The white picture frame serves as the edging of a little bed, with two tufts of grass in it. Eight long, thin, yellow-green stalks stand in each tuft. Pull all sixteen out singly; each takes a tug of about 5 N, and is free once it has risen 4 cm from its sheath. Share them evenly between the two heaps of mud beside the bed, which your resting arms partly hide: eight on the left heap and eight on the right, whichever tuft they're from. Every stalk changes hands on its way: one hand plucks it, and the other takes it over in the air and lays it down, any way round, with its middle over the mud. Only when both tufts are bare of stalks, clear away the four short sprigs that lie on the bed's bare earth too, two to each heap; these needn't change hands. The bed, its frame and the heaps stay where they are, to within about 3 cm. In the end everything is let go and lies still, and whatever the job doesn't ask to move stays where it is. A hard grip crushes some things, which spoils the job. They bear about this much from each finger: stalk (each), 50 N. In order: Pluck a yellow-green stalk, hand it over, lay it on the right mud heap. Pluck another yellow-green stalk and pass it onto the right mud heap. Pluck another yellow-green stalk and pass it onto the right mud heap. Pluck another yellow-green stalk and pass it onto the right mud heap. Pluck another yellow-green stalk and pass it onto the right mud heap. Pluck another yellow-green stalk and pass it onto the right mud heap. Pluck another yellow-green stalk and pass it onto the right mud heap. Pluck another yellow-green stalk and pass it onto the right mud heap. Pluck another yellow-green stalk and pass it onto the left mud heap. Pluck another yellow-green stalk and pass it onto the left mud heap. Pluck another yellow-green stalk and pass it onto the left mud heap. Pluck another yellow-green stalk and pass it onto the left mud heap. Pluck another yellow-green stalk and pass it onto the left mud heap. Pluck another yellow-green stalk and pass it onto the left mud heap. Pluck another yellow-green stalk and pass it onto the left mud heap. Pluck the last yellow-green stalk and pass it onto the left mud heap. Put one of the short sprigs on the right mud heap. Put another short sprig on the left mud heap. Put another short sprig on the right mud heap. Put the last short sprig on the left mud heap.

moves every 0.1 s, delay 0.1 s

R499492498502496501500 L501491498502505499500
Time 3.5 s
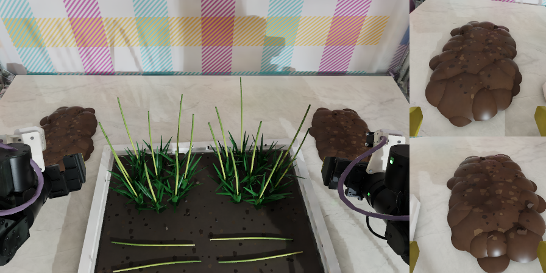C548 R580636355505546589599507491093 L426636353480544588597497523094

R499483496504492501500 L501483496505510499500
R494468490509483502500 L505468490509519498500
R491454487514476503500 L509453487513527498500
R482449483516470503488 L519447484516533498488
R473452479516466503488 L528451481516538499488
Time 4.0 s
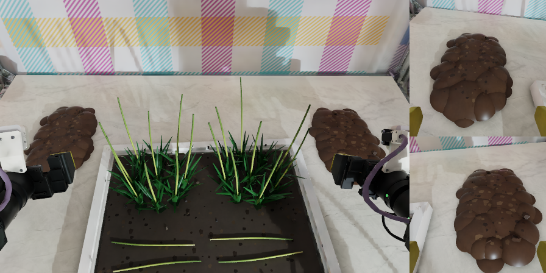C548 R581627352493538592599510503090 L424626350494536593599492510092

R464458473515463502483 L538462475514540499482
R459462469515463503488 L543468471513542499487
R454466465515462503479 L549470467514542499478
R452467463516462503484 L552470463516542498483
R454469463517465502479 L552472462516539498478
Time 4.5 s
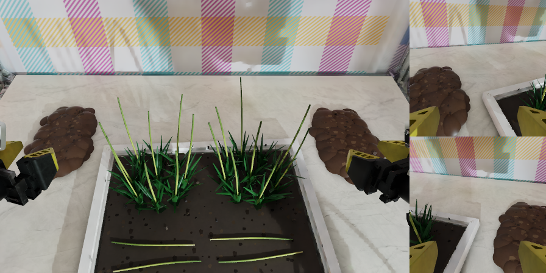C548 R570612342453518586588512545056 L436612341539517590592489462058

R457467464519468502486 L548470463518536499485
R465469470517475501487 L539469470518529499485
R471472475515479501493 L531472475516524500491
R481477483512486501500 L520478482512516500495
R487484488508490500500 L512485488508510500500
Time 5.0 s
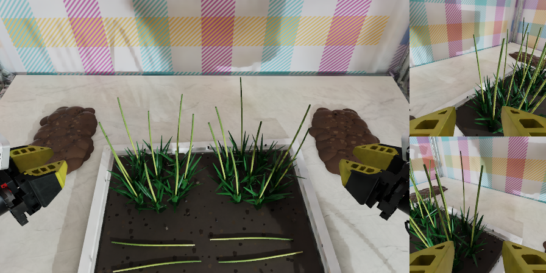C548 R560606333432506573574506567037 L447605332565505576576494435038

R491489491505494500500 L507490492506506500500
R494492494504496500500 L505493494504504500500
R495492495503496500500 L504495495503503500500
R495493495503497500500 L503496496502502500500
R496494496503497500500 L502496497
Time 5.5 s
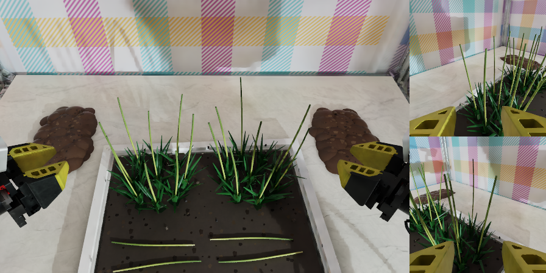C548 R558604331428503570570504571037 L449603330570501571571497430038

R497495497 L501497498
R499498498 L501497498
L501498499
hold
hold
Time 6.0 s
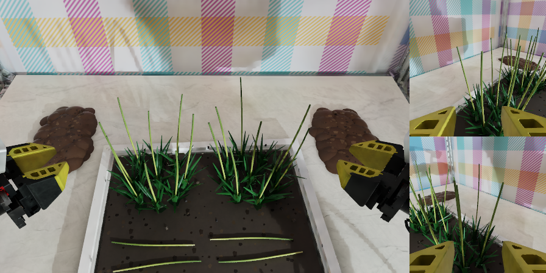C548 R557602330427501568568502573037 L450602329570500571571498430038

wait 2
L514503495499494501500
L527506490497488503500
L547513483494476506500
L551524485489463509500
L543540496484452512500
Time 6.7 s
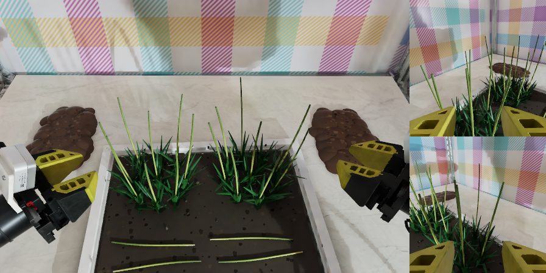C548 R557602330427501568568502573037 L467597320572495569569503428038

L534551506481442516500
L524548513485444517500
L518533516491447516500
L506509517500455510500
L493490518506463503500
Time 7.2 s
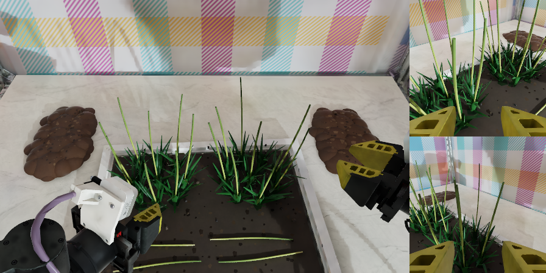C548 R557602330427501568568502573037 L485616318547524585586506450038

L482478517508472497500
L481474516507480493500
L490479512505488494500
L495482510504492495500
L498483508504494496500
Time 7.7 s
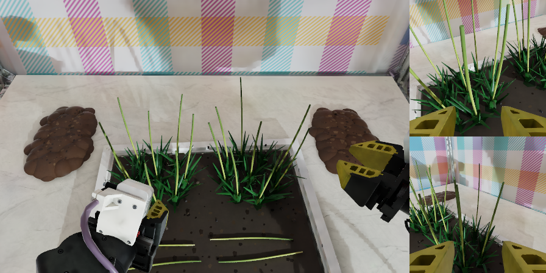C548 R557602330427501568568502573037 L482616321525522594595511472038

L500486506503496497500
L499492504502497498500
L499499502
hold
L501503501
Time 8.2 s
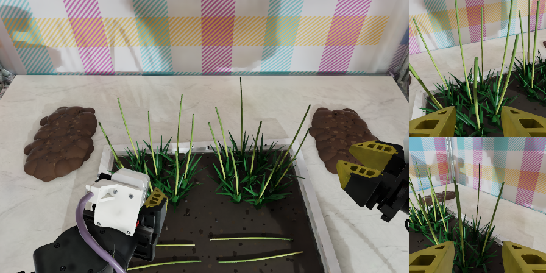C548 R557602330427501568568502573037 L482612323522517596597508477038

L501503500
L501503500
hold
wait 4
L501501505
L502502511
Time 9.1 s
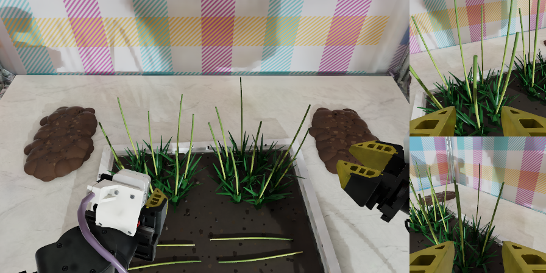C548 R557602330427501568568502573036 L482613323521518596597509477038

L504502516
L507501517
L509499517501504499500
L510498516501505499500
L510497513501505499500
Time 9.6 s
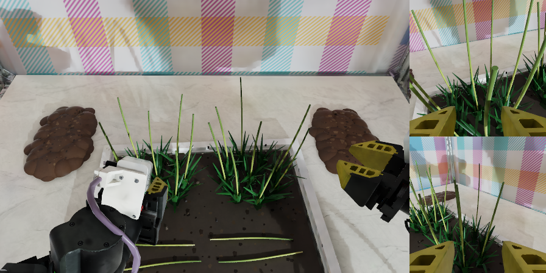C548 R557602330427501568568502573036 L481615330517519597598508481038

L510497510501505500500
L509497505501505500491
L507498502501504501491
L506499500501504501482
L505499499501504502482
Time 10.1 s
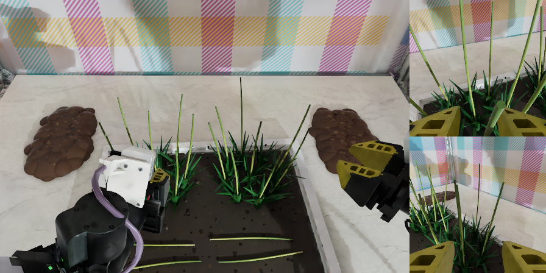C548 R557602330427501568568502573036 L482614334519519596598506480027

L504499499501504502484
L504499499501503502490
L503499499501502501495
L502499499
hold
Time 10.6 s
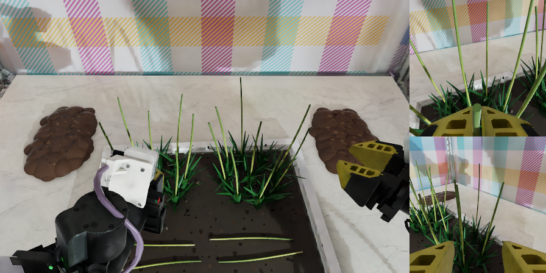C548 R557602330427501568568502573036 L483614334521519596597508477005

hold
L501499500500501500496
hold
hold
hold
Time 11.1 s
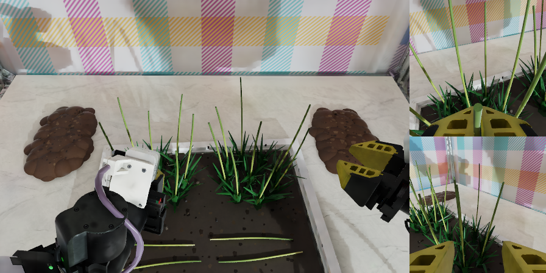C548 R557602330427501568568502573036 L483614333521519596597509477003

hold
R496499495498500499495 L502481501505500493498
R492497489497501498495 L504462502509500488498
R484494478494501497500 L505441498509500487498
R480496472491501496500 L506420495510499487498
R477501468486503495500 L499409485506503485498
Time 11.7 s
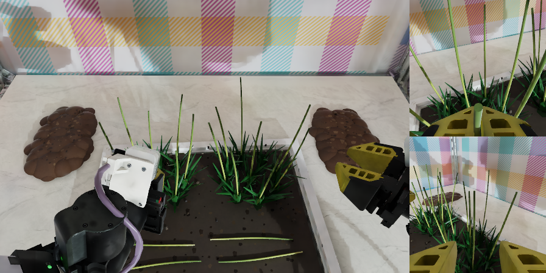C548 R552597323425501566566498575032 L484609333522517596597508476003

R477504468481505494500 L492412476501507484498
R478502467480506493500 L498454467488516489498
R480502466479508492500 L513503464476524497498
R483506467479510491500 L539534466468531501498
R485505467480511490500 L554541466466534500498
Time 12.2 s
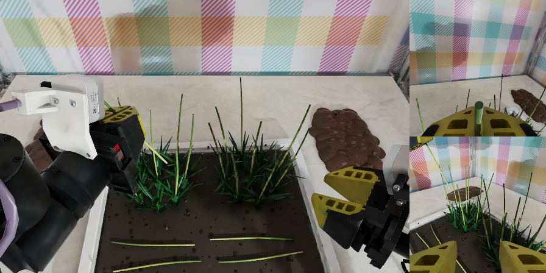C548 R538593306422512561562502579032 L484576325539504592591484462003

R492501472482515490500 L562532464467535496498
R497495478486518490500 L565524463468536493498
R502492488490521492500 L562518463469534492498
R504493497492522493500 L559513463471532491498
R508492504494522495500 L548510467475527492498
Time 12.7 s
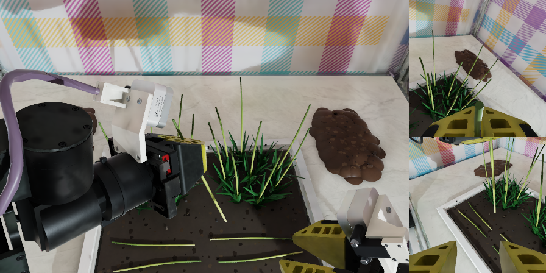C548 R526593287421534551557509582032 L507582316573525563567460438003

R508488506496519498500 L538508471479522494498
R509486509498515501500 L522505478485514496498
R509488510500512502500 L512502484491508498498
R507489508500509502500 L505501489494505499498
R505489506500506502500 L503501492495503500498
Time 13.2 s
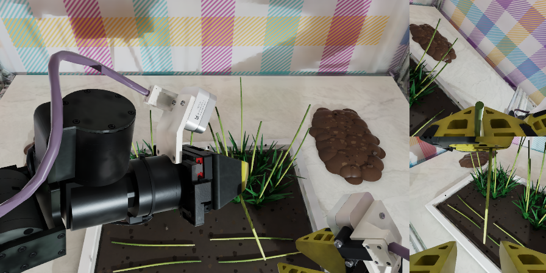C548 R527593287432541561569509572032 L518583310586529541550445434003

R503488504500504503500 L502501494496502500498
R502488504501504503500 L502501496496501500498
R501490503501503502500 L501502496497500501498
R501494502 L501504497
R500498501 L500505498
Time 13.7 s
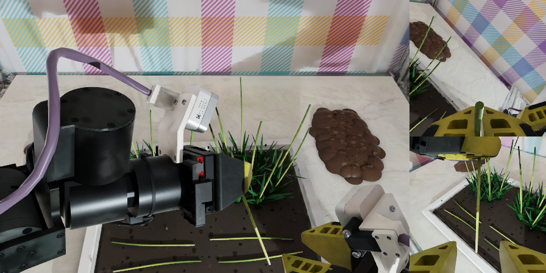C548 R528590288433539563572510569032 L519582308588529539548442434003

L499505500
L499504501
L499502501
hold
hold
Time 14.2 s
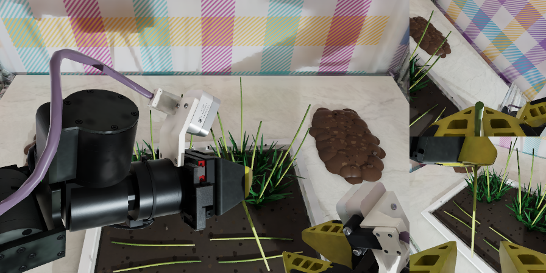C548 R528590288434539564572510569032 L519584308587530539549442435003

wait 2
R487507509498501502500
R474513519496502504500
R464517526496501505500
R458520524496497506500
R461512517499494507500
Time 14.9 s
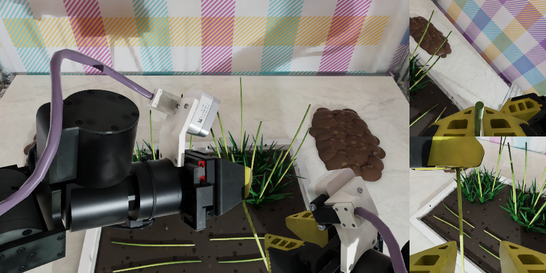C548 R522597297440544567578511562032 L519584308587531539550442435003

R465504512501493508500
R474499506502493508491 L504495495500504497498
R483497502502494507491 L503495497500503497498
R490497499502495506482 L502495499500502498498
R493498498502496505484 L501495500
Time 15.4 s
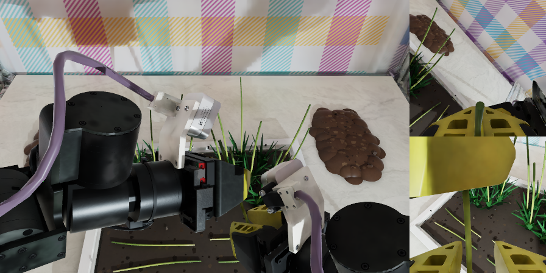C548 R515598301437543565576514564017 L518585308586532539550442436003

R495500498501496504488 L501496502
R497502499501497503500 L500497502
R498502499 L500496501
L500494501
L500494500
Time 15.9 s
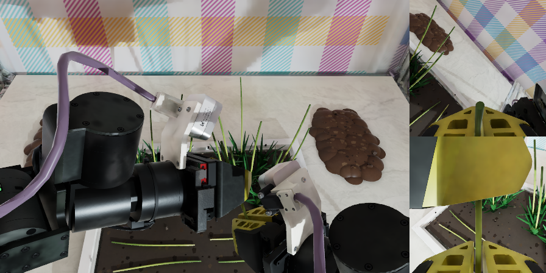C548 R514599300435541564574514566005 L519586308586533539551443436003

R499498499500500502490 L500493500
L500493500
L500493500
L501493500
L501494499
L501494500501500498524
L500494500501500498524
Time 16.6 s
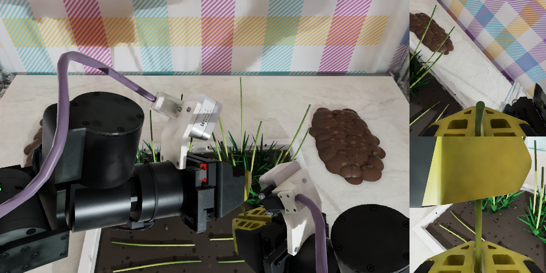C548 R513599300434540564573515566004 L519585308586533538550442436006

L499497500501500499517
L497508500
R501502500 L496512500499499503500
R501502500 L496512500499499503500
R514503507497501496497 L491511498501498505511
R527504513494503495497 L486510496504496506511
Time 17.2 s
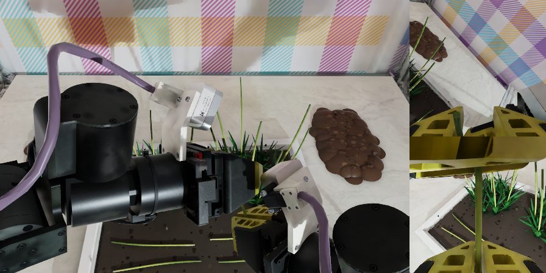C548 R513598300434539564573517566004 L520581308588527538547442434029

R544511528489506491497 L476515498508494509507
R554518537485508488497 L469524500512492513500
R554525543481506486497 L464538504515490517500
R548527541479502487497 L462549510517488520500
R542530541478499488497 L461554514519487522500
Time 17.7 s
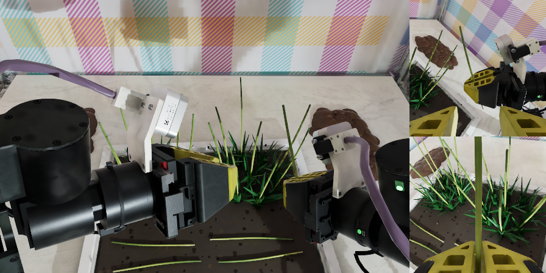C548 R537603322454554570588519543004 L509583307583525549555454430035

R540531541478498489497 L460550518521487521500
R540526542480498490497 L459542520523487518500
R541521544481500491497 L458535522524487516500
R544521546482501491497 L460533523525487516500
R547524547481503491497 L461531523525487516500
